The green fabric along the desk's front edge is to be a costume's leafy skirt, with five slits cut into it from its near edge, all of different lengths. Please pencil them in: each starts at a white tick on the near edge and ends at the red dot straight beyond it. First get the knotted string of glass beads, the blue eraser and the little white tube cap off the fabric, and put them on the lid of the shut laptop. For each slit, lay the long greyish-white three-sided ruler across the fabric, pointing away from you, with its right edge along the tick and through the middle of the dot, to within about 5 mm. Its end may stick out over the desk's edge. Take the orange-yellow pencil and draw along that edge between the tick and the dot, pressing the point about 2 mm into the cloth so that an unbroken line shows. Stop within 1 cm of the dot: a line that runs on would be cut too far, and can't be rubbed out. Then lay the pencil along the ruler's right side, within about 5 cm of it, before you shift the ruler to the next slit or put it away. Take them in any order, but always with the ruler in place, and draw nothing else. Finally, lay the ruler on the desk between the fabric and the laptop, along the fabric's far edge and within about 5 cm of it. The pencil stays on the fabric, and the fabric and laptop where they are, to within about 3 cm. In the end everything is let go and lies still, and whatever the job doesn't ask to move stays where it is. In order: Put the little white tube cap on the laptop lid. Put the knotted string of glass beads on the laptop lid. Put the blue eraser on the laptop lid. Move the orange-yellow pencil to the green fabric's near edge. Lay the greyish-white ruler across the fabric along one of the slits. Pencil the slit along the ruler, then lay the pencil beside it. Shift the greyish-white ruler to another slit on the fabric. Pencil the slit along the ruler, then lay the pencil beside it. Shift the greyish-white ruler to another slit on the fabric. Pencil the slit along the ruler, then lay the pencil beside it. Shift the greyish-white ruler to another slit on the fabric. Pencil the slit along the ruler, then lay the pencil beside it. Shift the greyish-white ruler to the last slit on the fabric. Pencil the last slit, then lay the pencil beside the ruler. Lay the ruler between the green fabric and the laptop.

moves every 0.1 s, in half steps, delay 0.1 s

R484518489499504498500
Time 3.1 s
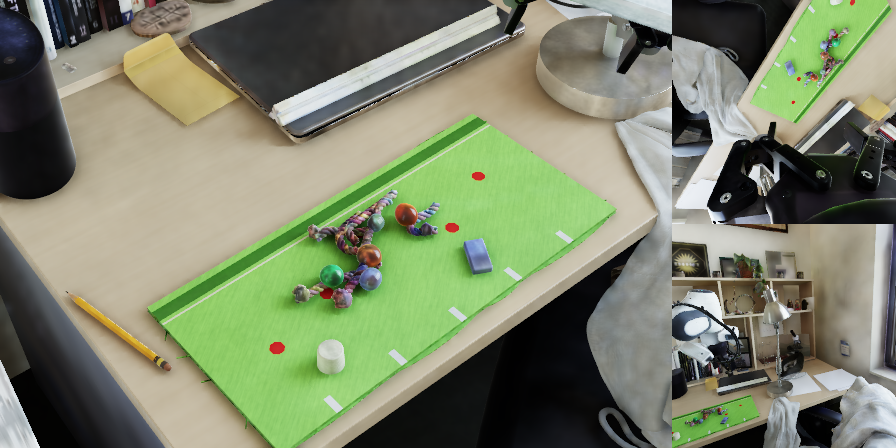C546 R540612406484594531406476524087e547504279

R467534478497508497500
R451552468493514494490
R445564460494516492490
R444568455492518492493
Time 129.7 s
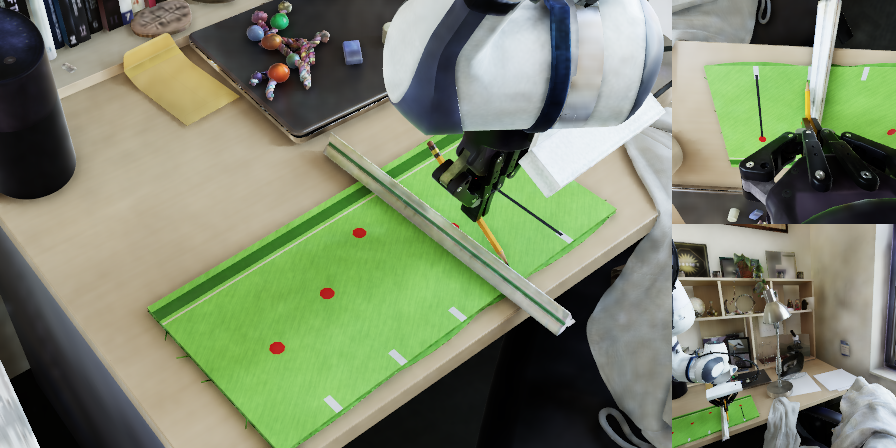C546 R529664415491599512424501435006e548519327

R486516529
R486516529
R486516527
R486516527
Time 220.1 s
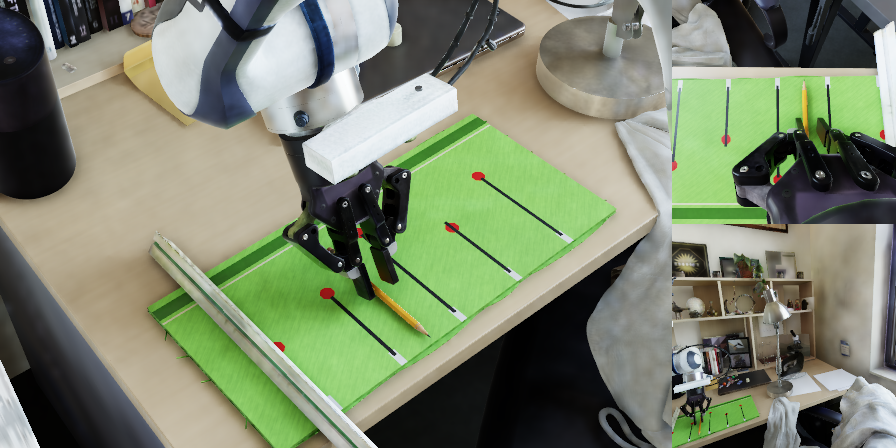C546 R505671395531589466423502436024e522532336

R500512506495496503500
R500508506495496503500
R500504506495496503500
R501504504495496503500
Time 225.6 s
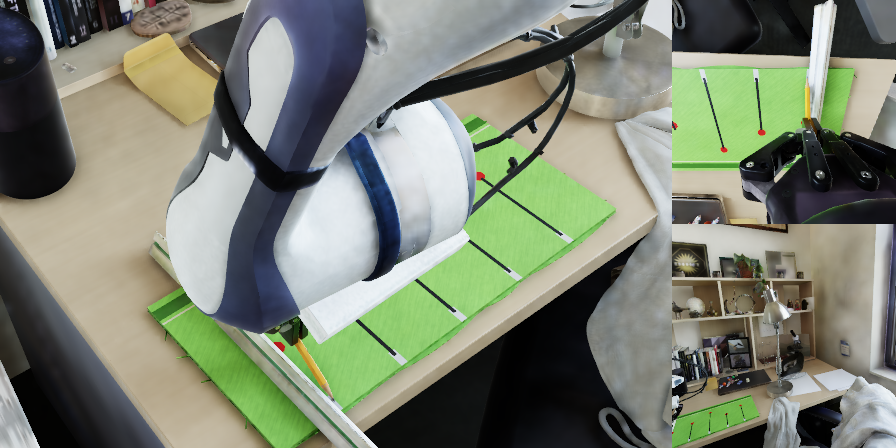C546 R486664377492599508424500435006e531512311

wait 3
R500504500
R497506503
R494510507
R493512510
R490512514
R487510517
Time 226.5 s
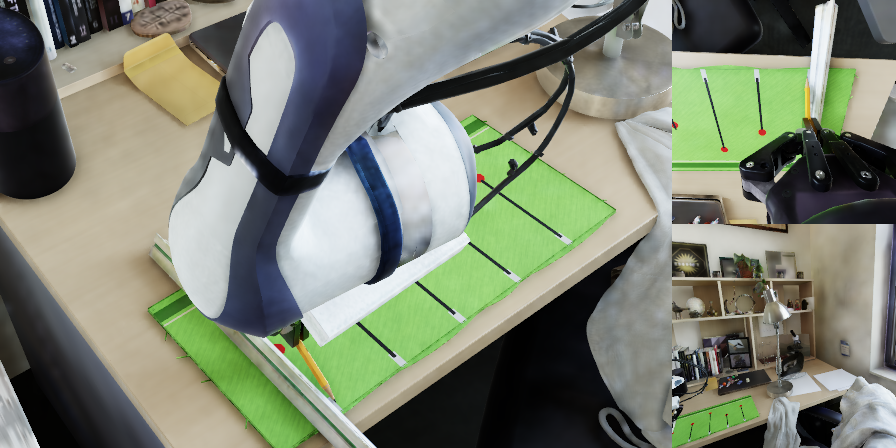C546 R486665377493599508424500435006e530513311

R484508520
R484506520
R482508520
R482508520
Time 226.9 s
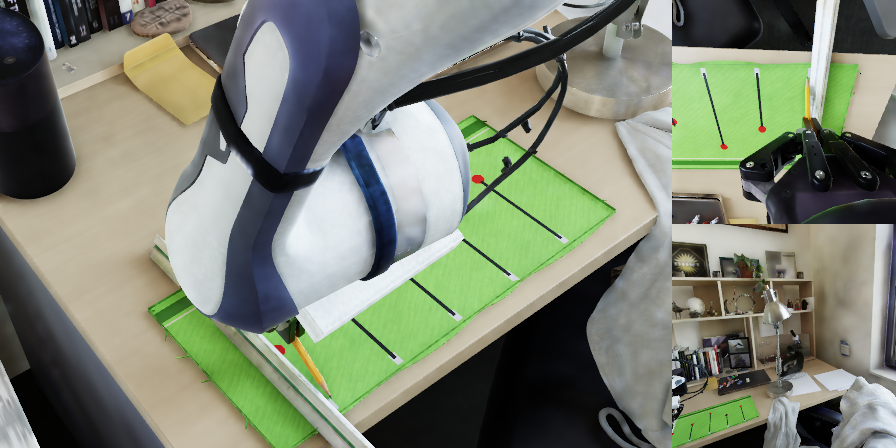C546 R485665378492599509424500435006e530513313

R482508520
R482508520
R484508520
R484506519
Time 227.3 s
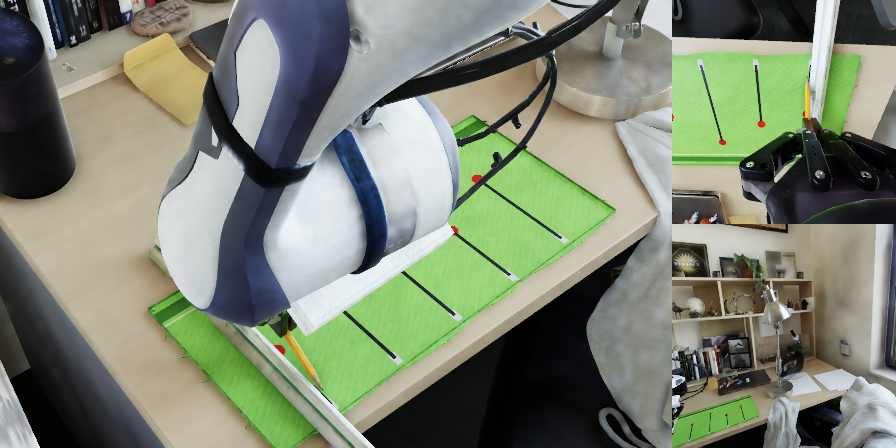C546 R483665380492599509424500435006e529514314

R484508519
R484506520
R481506522
R481506522
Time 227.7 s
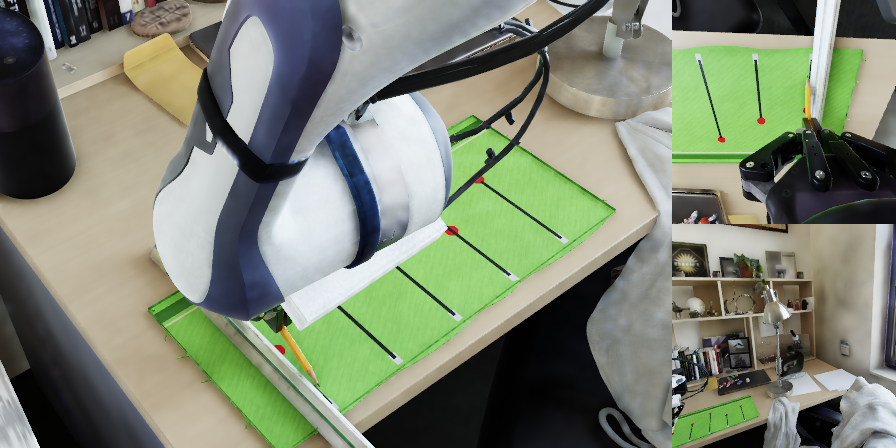C546 R482665382492599510424500435006e528515315

R482506520
R484506519
R485506517
R485506517
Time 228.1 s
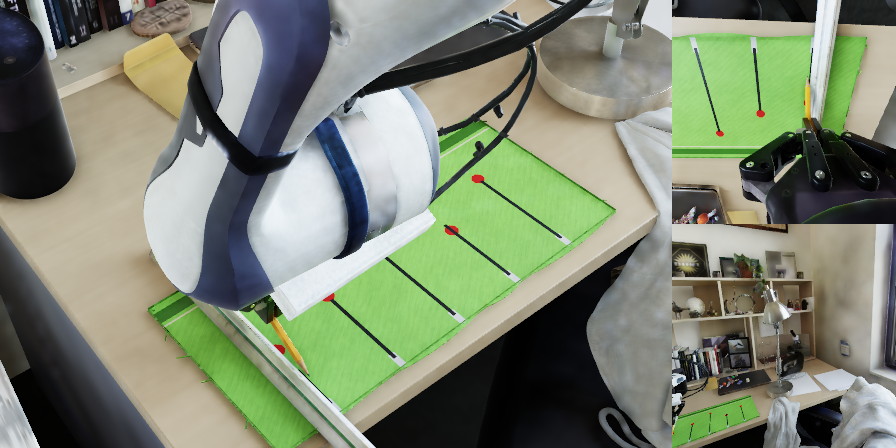C546 R480665384491599510424500435006e527516316

R485506517
R485506517
R484506519
R482506520
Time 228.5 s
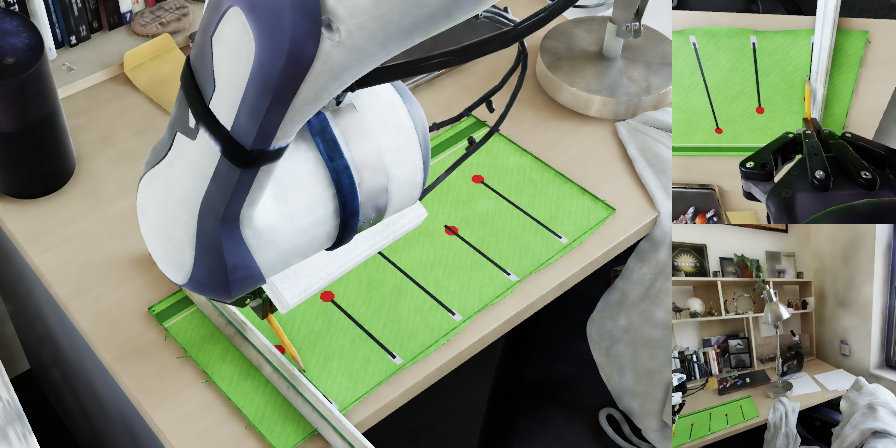C546 R479666386492599510424500435006e527516317

R481506522
R482506520
R484506519
R485506517
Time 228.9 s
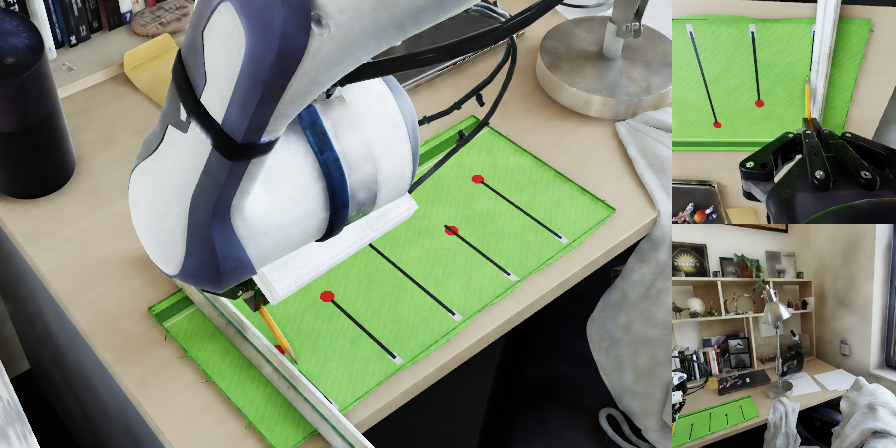C546 R476666388491599510424500435006e526517318

R487506515
R487506515
R490494512
R493484510
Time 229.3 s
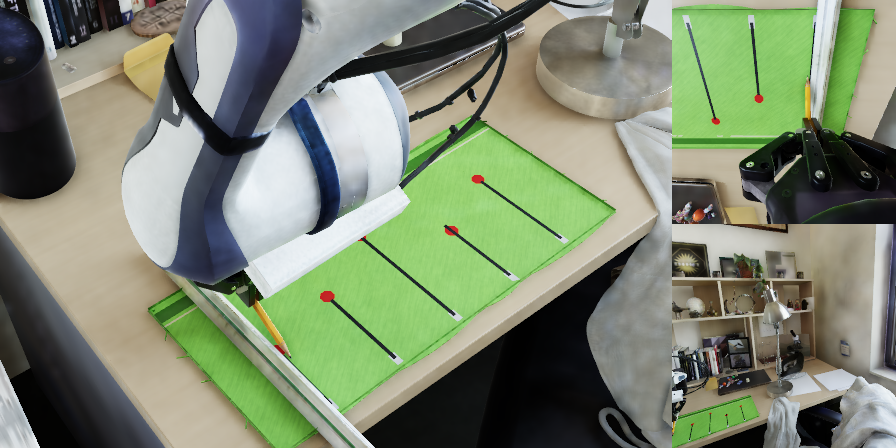C546 R475666390492599510424500435006e525518319

R496474507
R499466504
R502468501
R502472499
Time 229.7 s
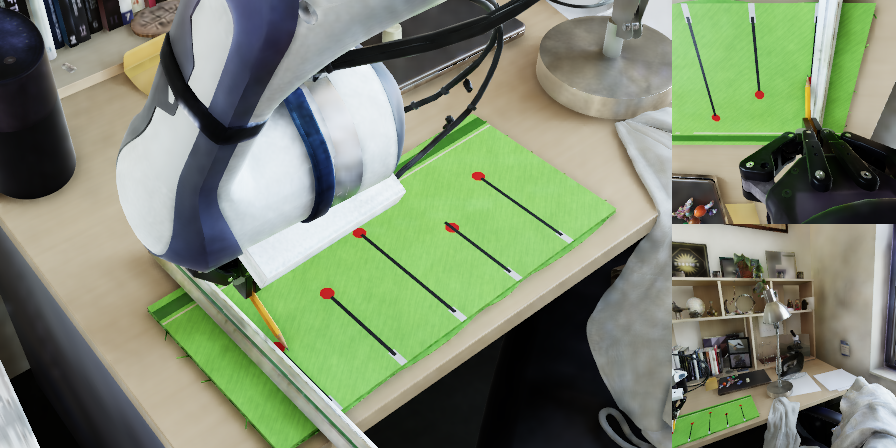C546 R475664391492599510424500435006e525518319

R503478497
R503484497
R504486495
R503486497
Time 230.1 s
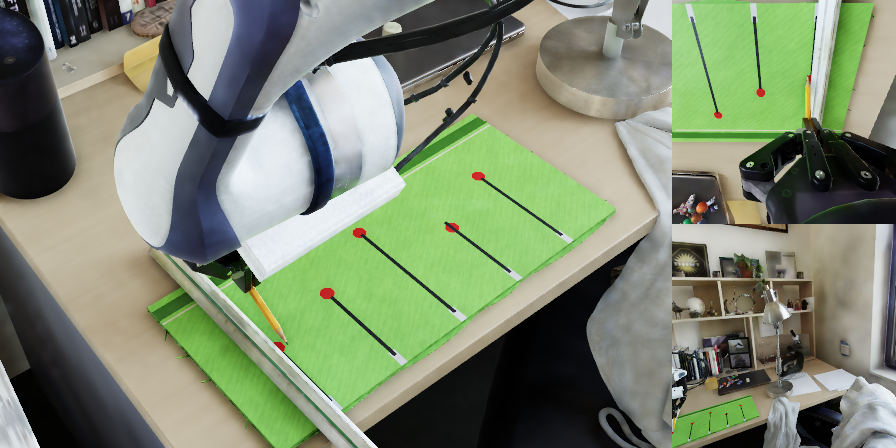C546 R475663391492599510424500435006e526517318

R501486498
R501488498
R501494498
hold
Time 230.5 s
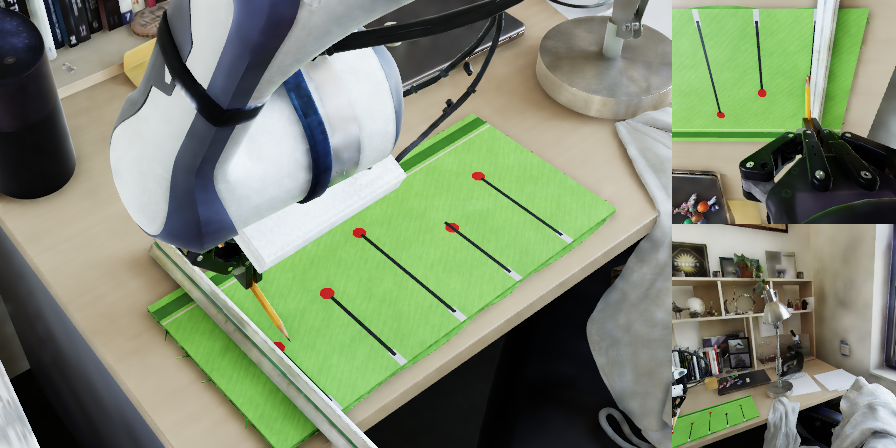C546 R475661391493599509424500435006e526517317

hold
hold
hold
hold
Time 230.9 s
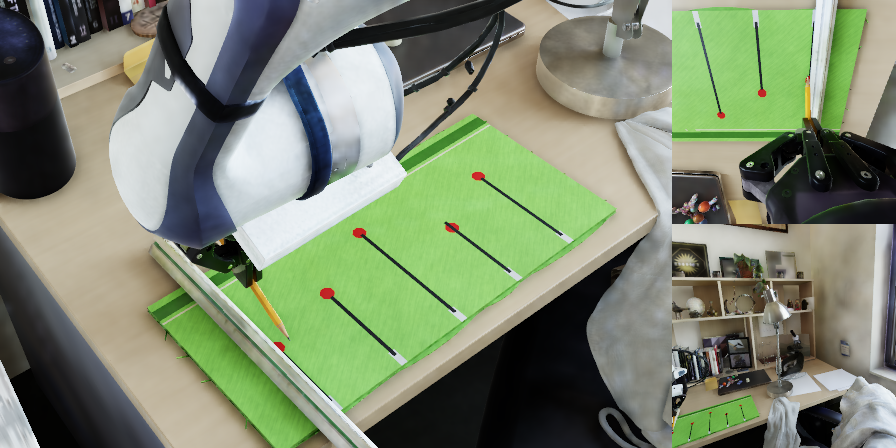C546 R475661391493599508423500436006e527516317

hold
hold
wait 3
R516502494489498489494
R532502490477498479494
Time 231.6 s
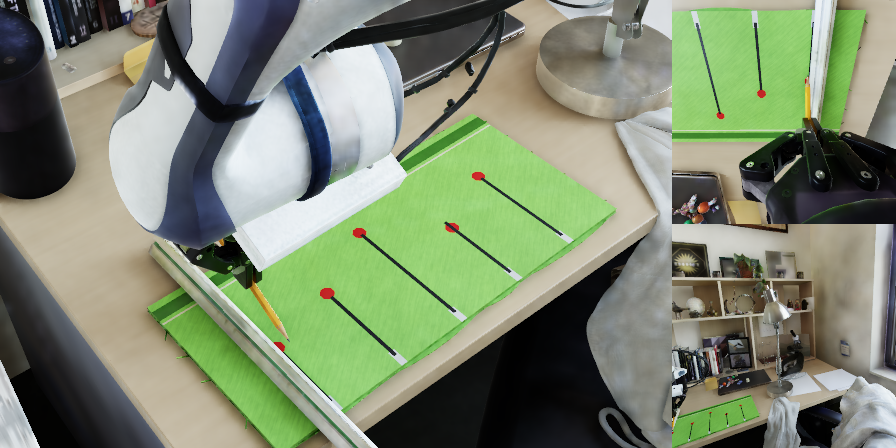C546 R476661390493599507424500435006e527516317

R539506494468498472494
R540510505467498468494
R540522513467498468494
R541532516466498466494
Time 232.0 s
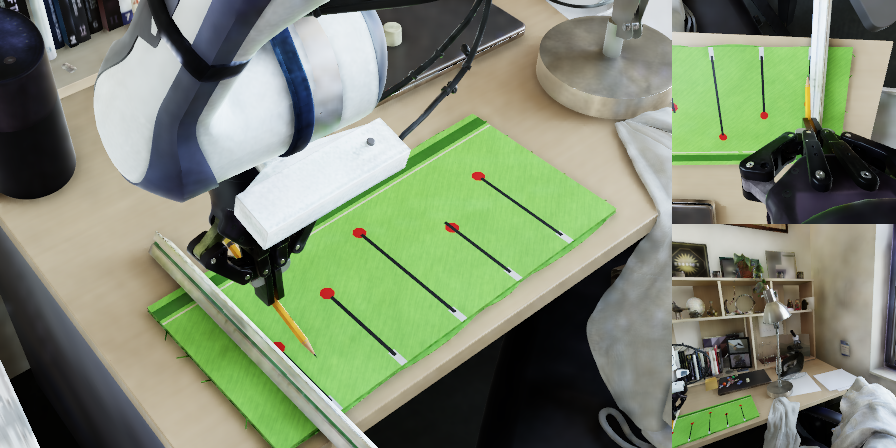C546 R481661385505599490424498435006e526517319

R534540518470498467494
R527542522475498470494
R520540524480498474494
R516532523486498477494
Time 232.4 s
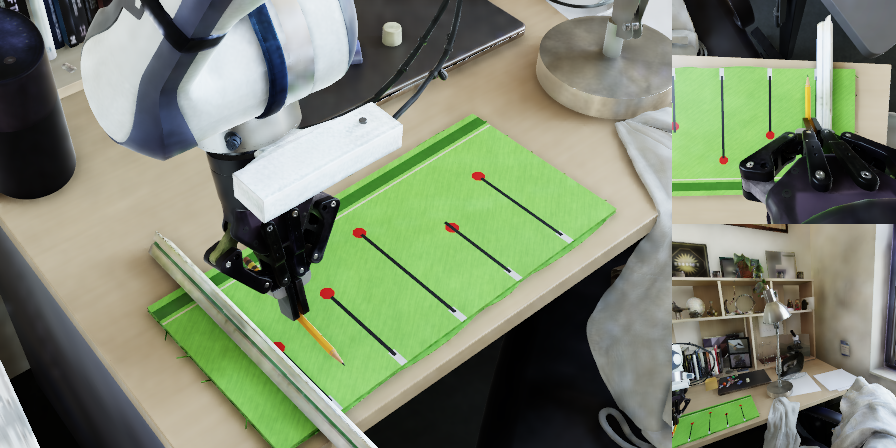C546 R487665383518595473424496435006e523523326

R512528524493498481494
R508524525498498485494
R506522524501498488494
R506522522501498488494
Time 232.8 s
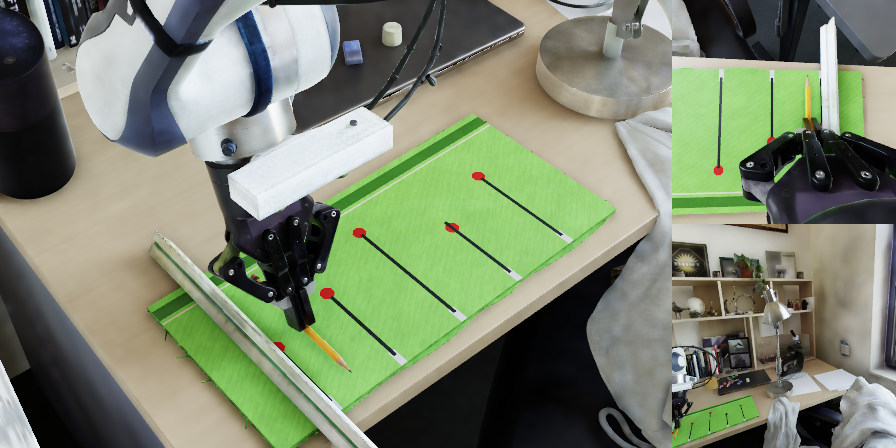C546 R487669384523591466424496435006e520528331

R509520521501498488494
R509514521503498488494
R509510521505498489494
R507506521505498491494
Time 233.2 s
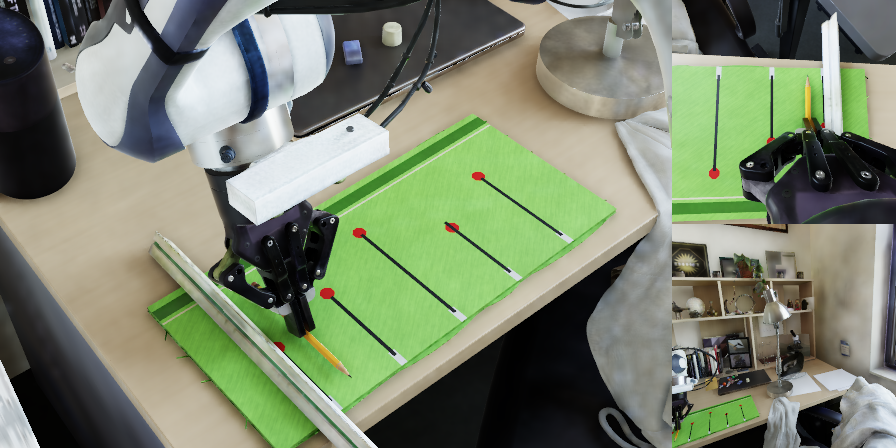C546 R487672384524590465424495435006e519531333

R507502521505498491494
R507502521505498491494
R507502519505498491494
R506504516505500491494
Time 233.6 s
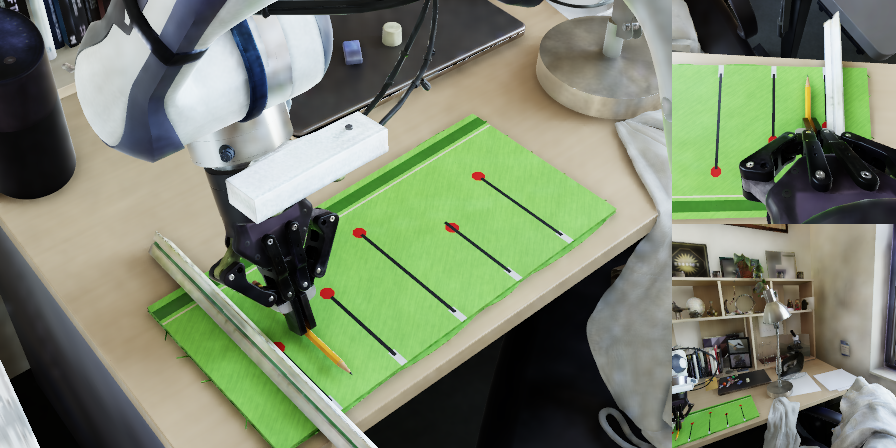C546 R488672385525590465424496435006e519531333

R504504509504502493494
R501504504
hold
hold
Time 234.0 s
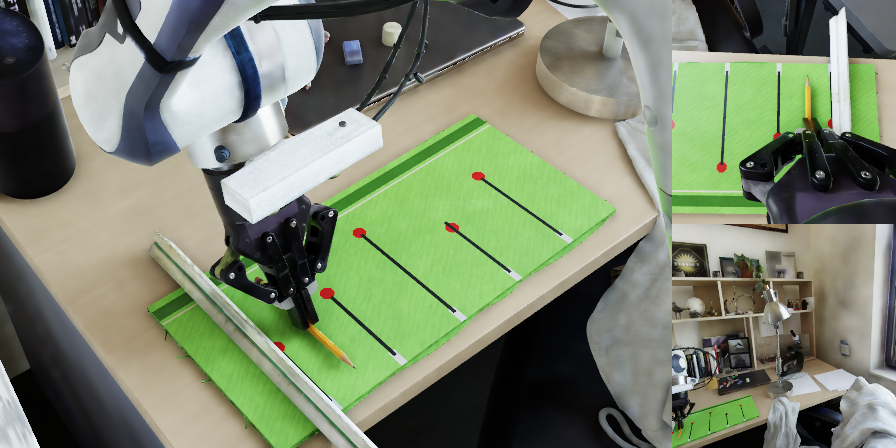C546 R488672386528590467424500434006e517532333

hold
hold
hold
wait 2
R501500498499498502514
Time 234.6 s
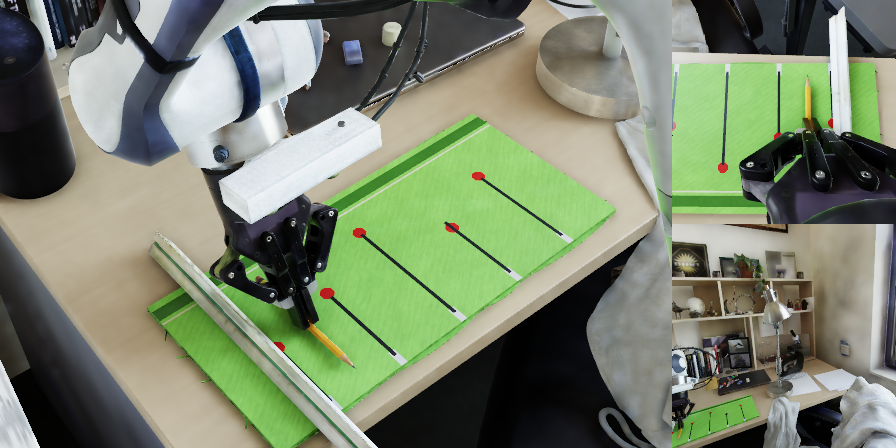C546 R488672386529590467424501435006e517532333

R501500498499498502514
R501500498499498502513
hold
R499474498506498508500
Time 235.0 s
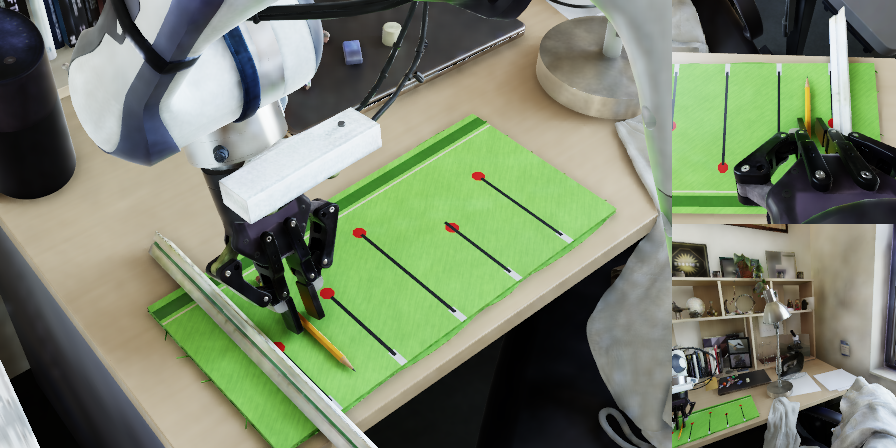C546 R488672386529590467424501435020e517532333

R497448497513498514500
R485440487523498521500
R476436475531500529500
R466452457535500532507
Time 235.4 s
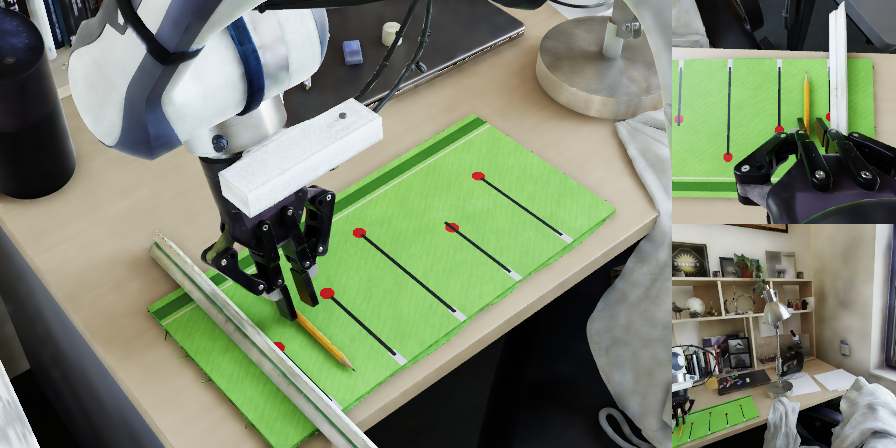C546 R486669388524593474424501435020e519528330

R463466446534502534507
R475478449524502525506
R481492455521504522500
R482502466521506522500
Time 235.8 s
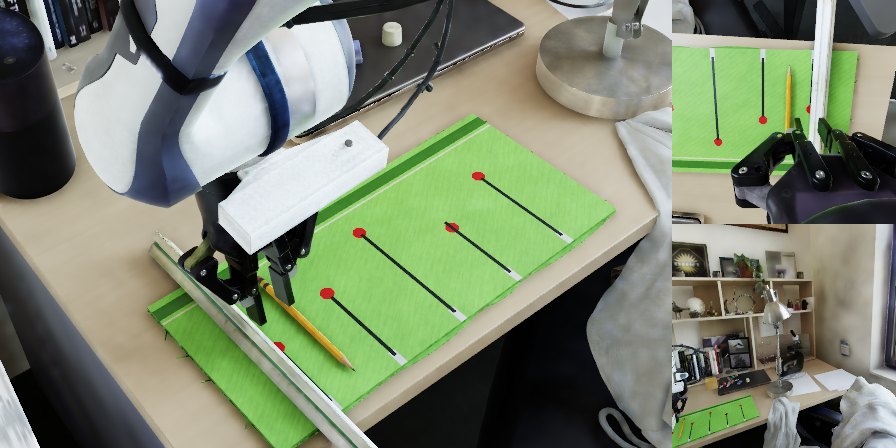C546 R481665384511599489426501433027e523520321

R481506472521506522500
R488502476514506516500
R493500479509504511500
R495498488506504508500
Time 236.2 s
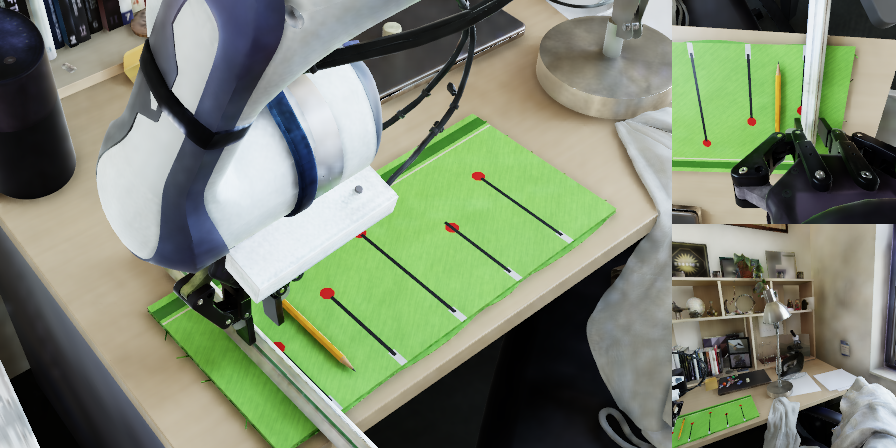C546 R478668381503600497426501433027e524518319

R496500491505504505500
R496504493503504505500
R495508495503504505500
R495512496503504505500
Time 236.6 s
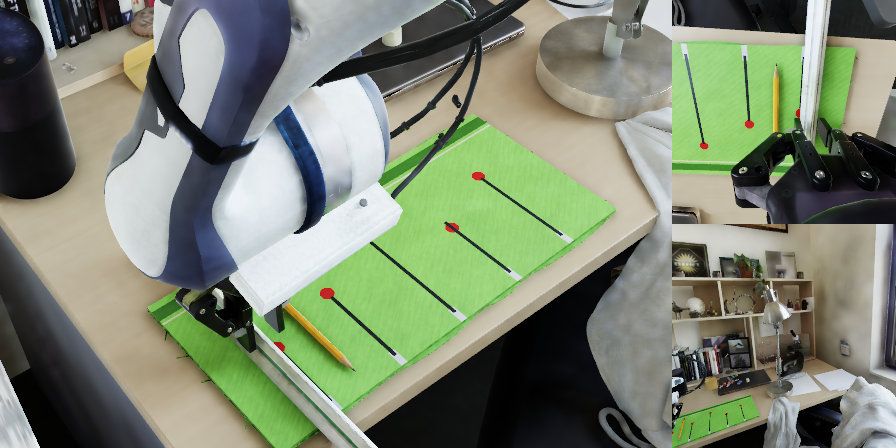C546 R478669381502600499426501433027e524518319

R495510496503504505500
R495506496503504505500
R496502499503504503500
R496500499503506503500
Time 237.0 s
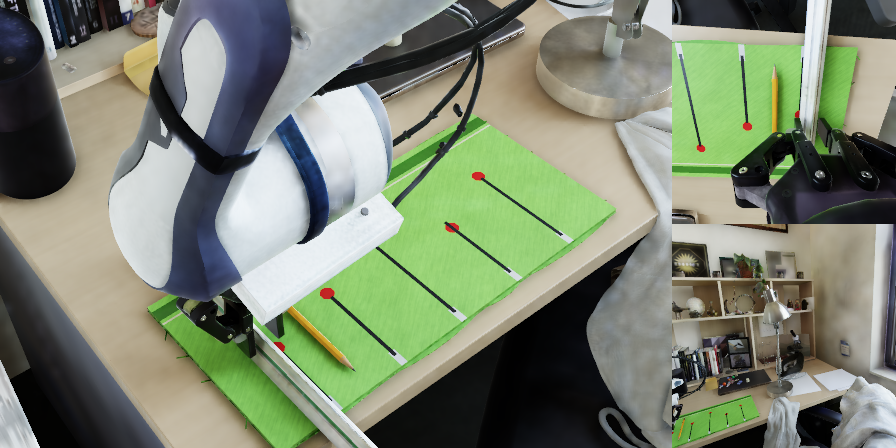C546 R478671380501600499426500433027e524519320

R496498499501504502500
R496498499
hold
hold
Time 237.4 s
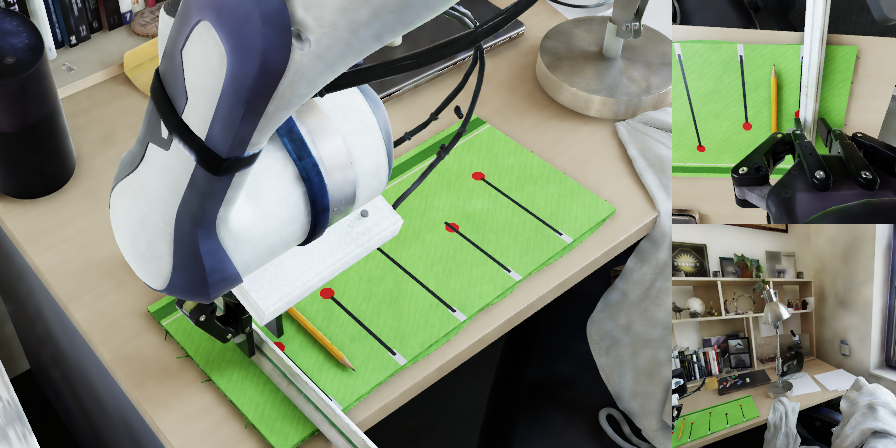C546 R478671380501600500425500434027e524519320

hold
hold
hold
hold
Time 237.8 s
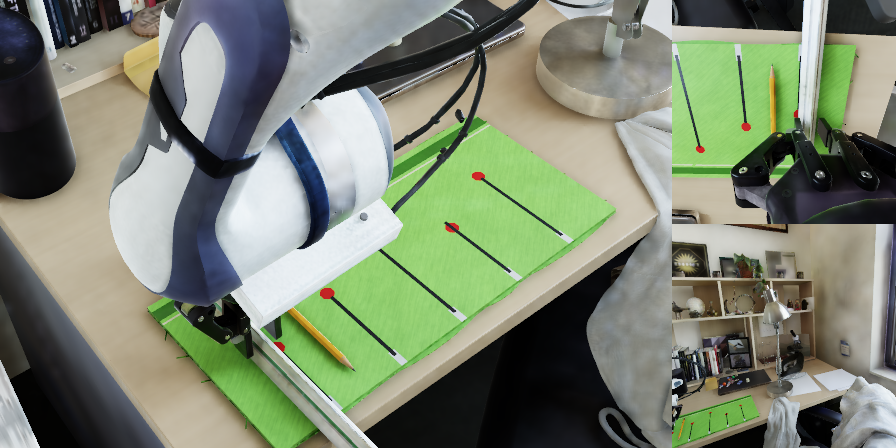C546 R478671380500600500424500435027e523519320

hold
hold
R502498501500500500473
R502498501500500500473
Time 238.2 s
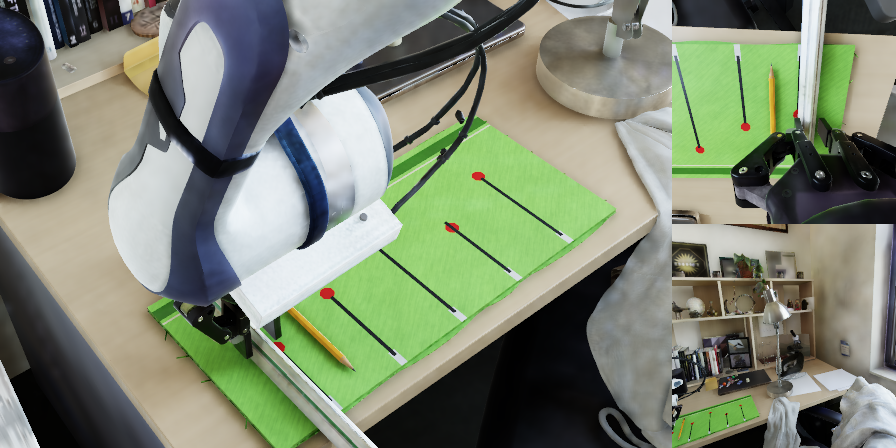C546 R478671380500600500424500435026e523519320

R502498501500500500476
R502498501500500500486
R502498501500500500495
R502496501500500500495
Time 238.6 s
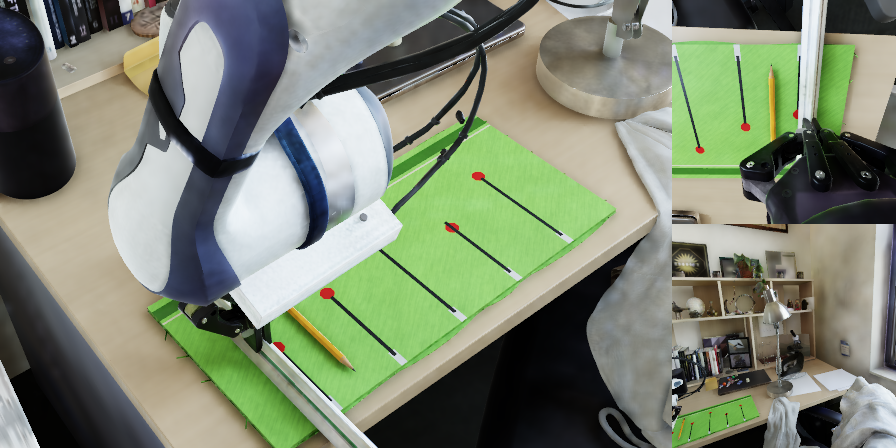C546 R478671380500600500424500435005e524519319

R503464505500504500495
R504430509500506500495
R513424528500522500495
R521430545499536498495
R527458561499546498495
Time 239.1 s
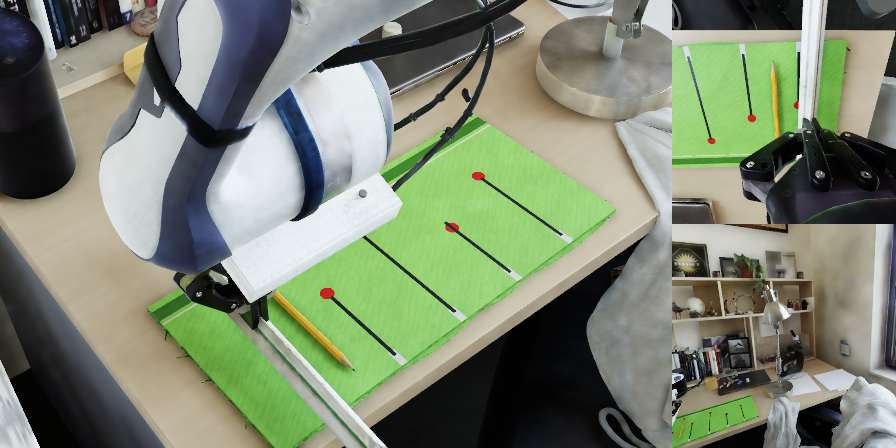C546 R478663383499600501420500440005e526516316

R524482569497550497495
R521500574496552499495
R518510578496554499495
R517516581494554498495
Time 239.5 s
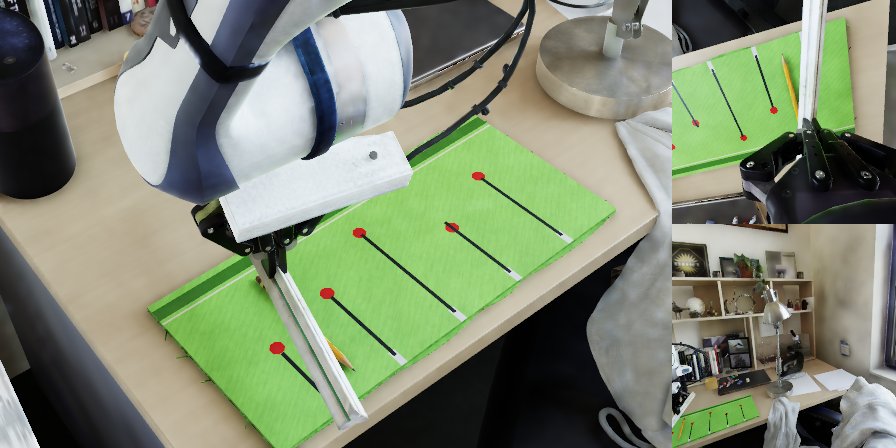C546 R482658392499600502408500461005e528515315

R517520581495554496495
R516522583495554496495
R514522585495554496495
R514522585494554498495
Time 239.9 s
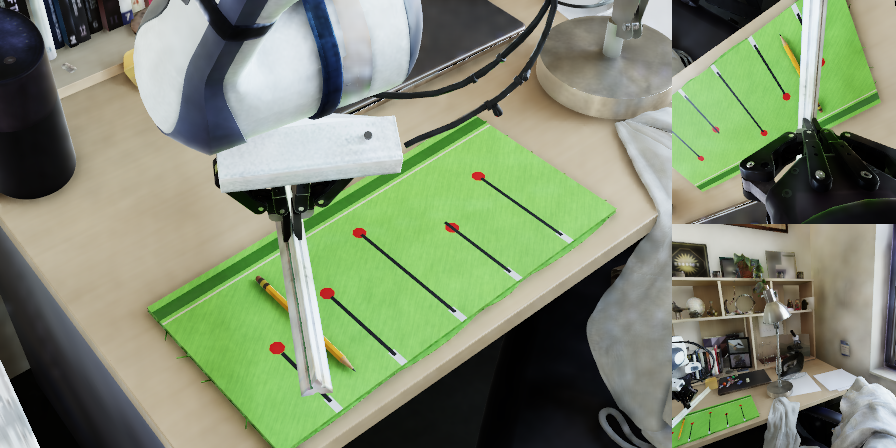C546 R485657402499600503401499488005e527518319

R514522585494554498495
R516522585494554498495
R516522583495554496495
R516522583495554496495
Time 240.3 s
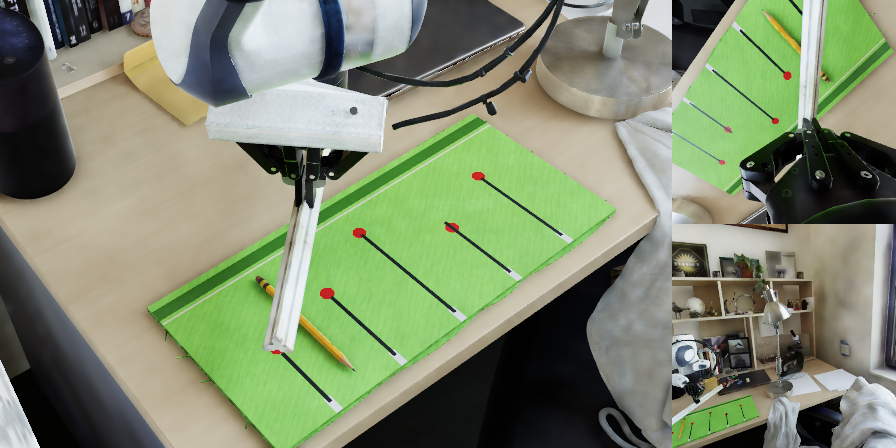C546 R488658413499600503401498515005e525522324

R516522583495554496495
R516524583494554498495
R516524583494554498495
R516526583495554496495
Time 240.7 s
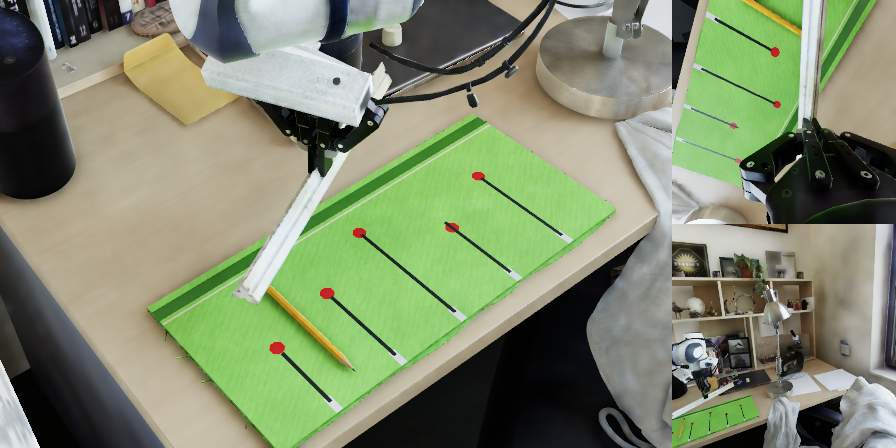C546 R492657424499600503409498541005e523526329

R516526583495554496495
R516538583495554496495
R514546577495550496495
R511548563493538496495
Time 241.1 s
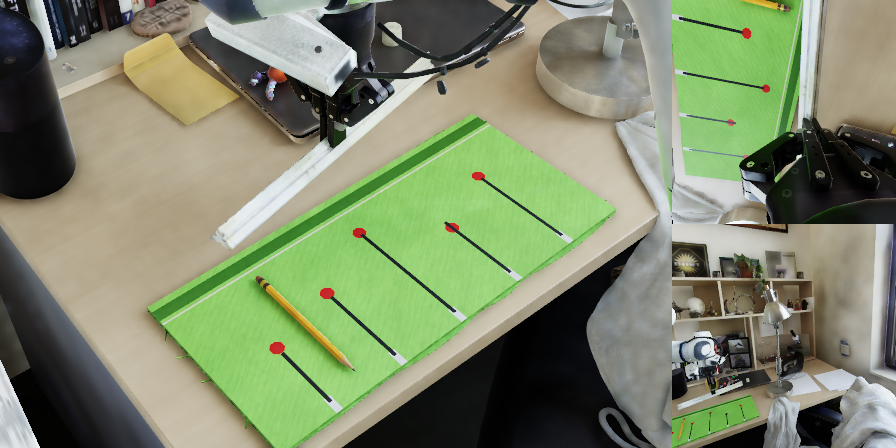C546 R495658435499600503424497564005e522531334

R507556543493526496495
R503558528494516498495
R501558519494510498495
R503554513494506498495
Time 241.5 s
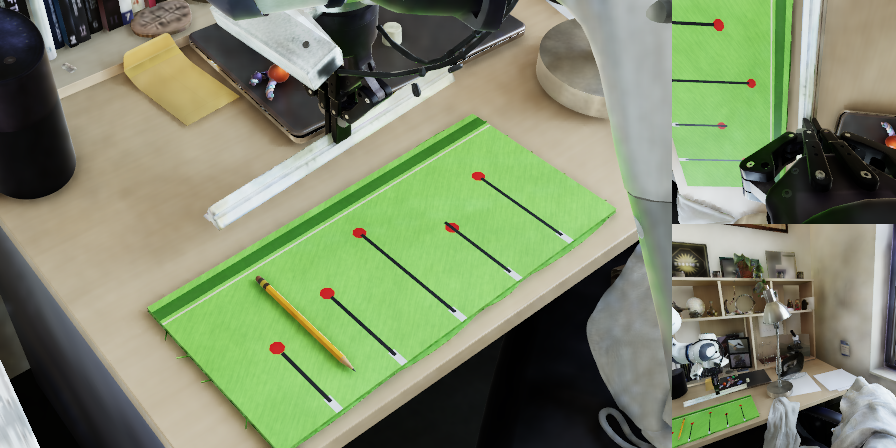C546 R495662440500600502432498574005e520537339

R504548514496506499495
R504546514496506499495
R504544514
R504544516
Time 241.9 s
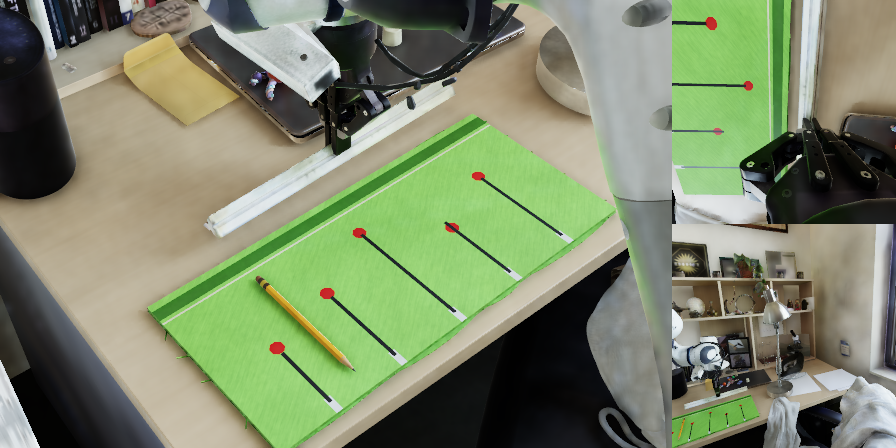C546 R495666440500600501434500575005e519540341

R504542516
R503538513
R503532513
R501528511
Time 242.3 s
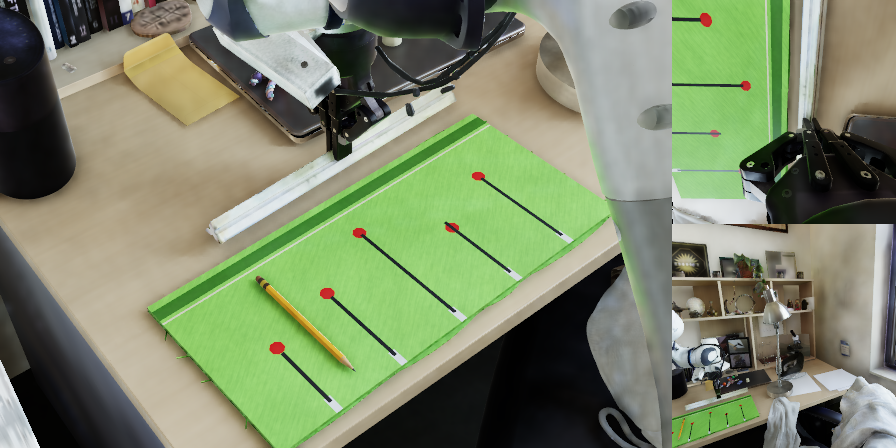C546 R496669441500600500434500575005e519541342

R501526511
R501526511
R504526509
R502524509
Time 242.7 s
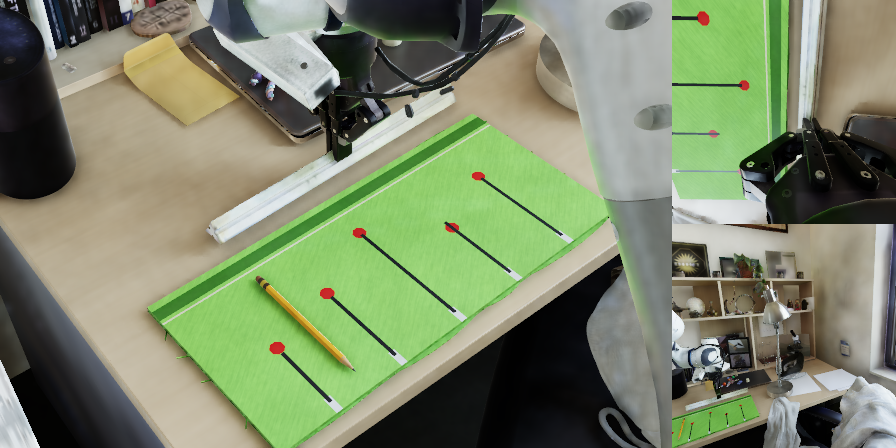C546 R496669441501600500434500575005e519542342

R500518506
R497508503
hold
R498496499
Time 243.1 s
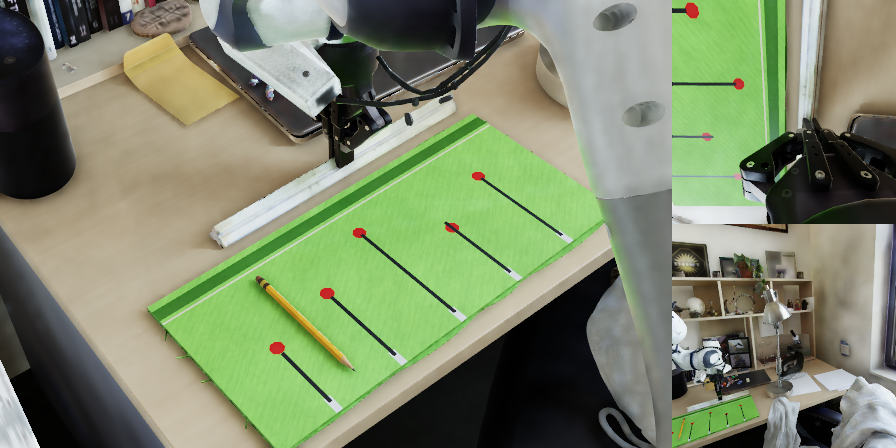C546 R496672442500600500435500576005e519544344

R501496498
R501496496
R504498495
R504498495
R504498495
R502498494
R502498494
R502498494
R502498494
R501498496
R501498496
R501498496
R501496498
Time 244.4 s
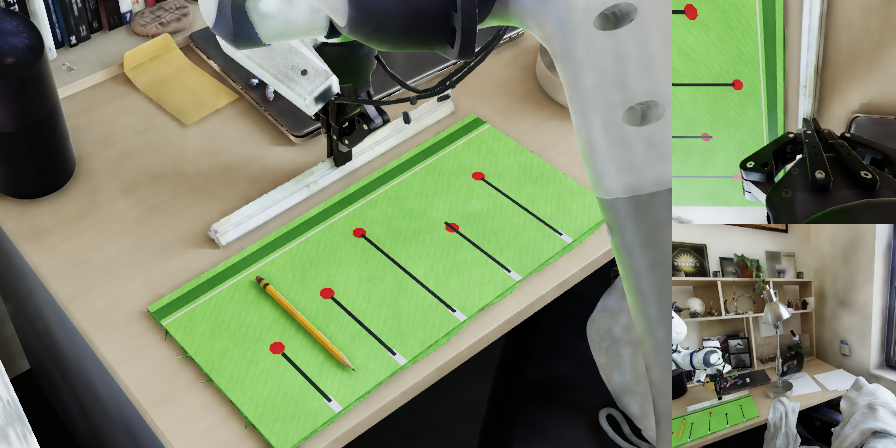C546 R496672442500600500435500576005e519545344

R501496498
R501498498501500498519
R501498498500500500519
R501498498500500500517
R501498496500500500507
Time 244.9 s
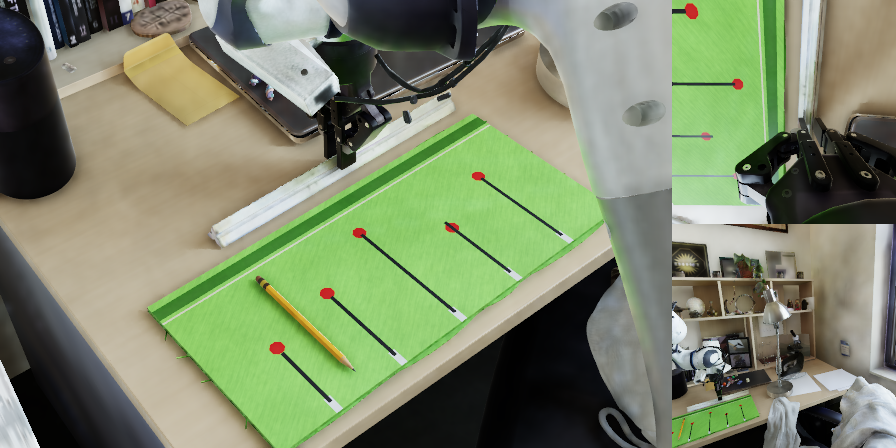C546 R496672442500600500435500576024e519544344

R501470496500500500505
R501442496500500500505
R510406488500500500512
R519382478500500500508
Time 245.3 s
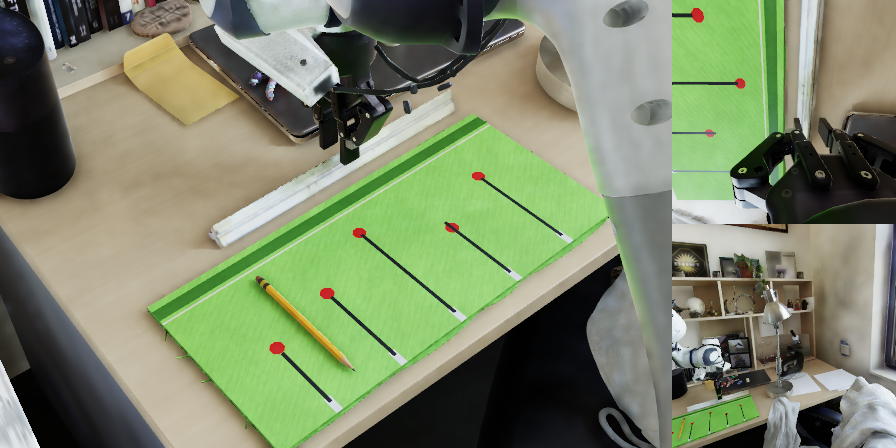C546 R495668442500600500435500576030e520542342

R534376462501502498513
R546378446501502498508
R547396443501502498511
R543412441500500500505
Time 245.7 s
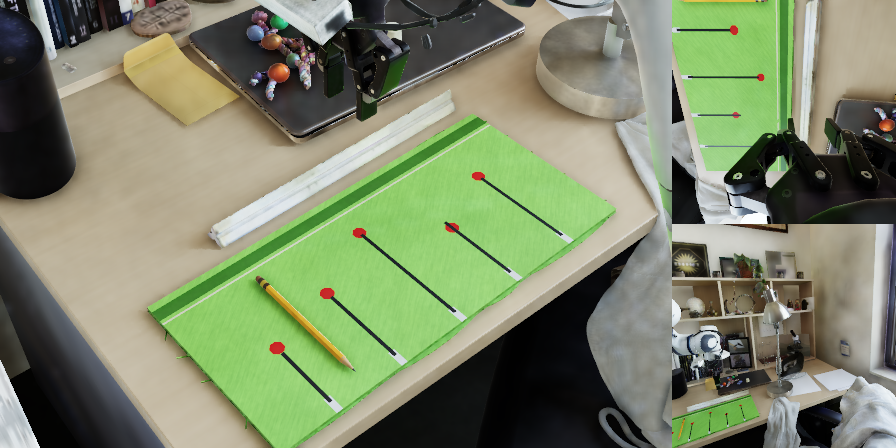C546 R499650439500600500435500576046e524531335

R529446456
R516474473
R508494488
R503504497
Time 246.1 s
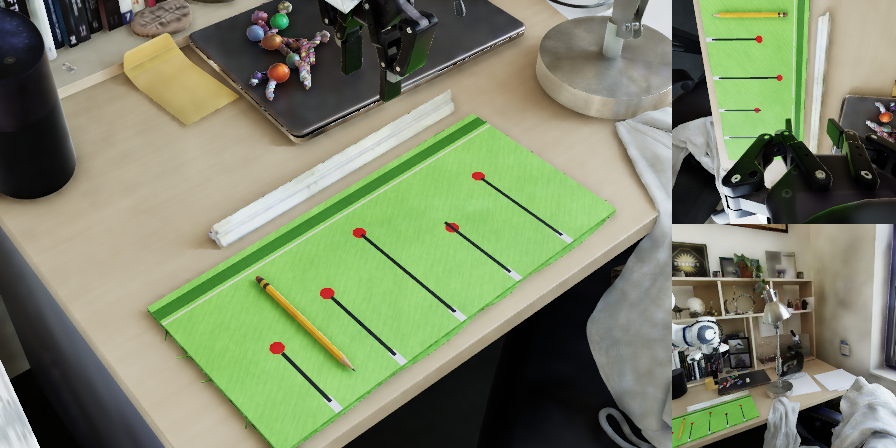C546 R504640433500600499435500576051e528523328

R503506503
R502504507
R502502509
R500502508
